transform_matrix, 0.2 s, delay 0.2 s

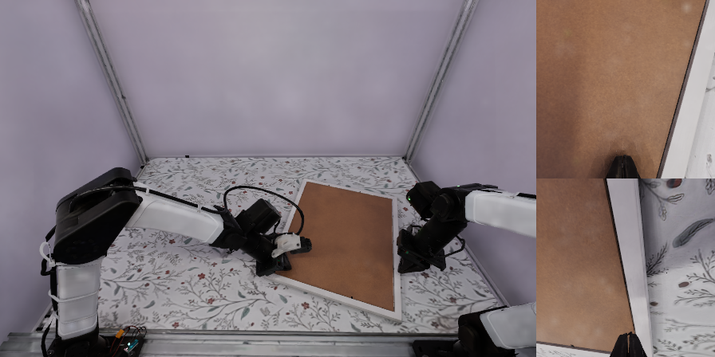R 181 -317 60, -2 25 -97, -44 -87 -21, 0. L 204 -30 27, 2 -62 -79, -100 -2 -2, 0. Camera -179 3 650, 77 2 -63, 2 -100 -2
right matrix: 0.897 -0.442 -0.021 0.181 -0.424 -0.871 0.249 -0.317 -0.128 -0.214 -0.968 0.060; gripper: 0.000
left matrix: 0.005 -1.000 0.025 0.204 -0.786 -0.019 -0.618 -0.030 0.618 -0.016 -0.786 0.027; gripper: 0.000

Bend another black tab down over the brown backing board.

right matrix: 0.947 -0.292 0.132 0.193 -0.318 -0.802 0.507 -0.324 -0.042 -0.522 -0.852 0.053
left matrix: 0.017 -1.000 0.008 0.200 -0.817 -0.018 -0.576 -0.020 0.576 0.003 -0.817 0.016
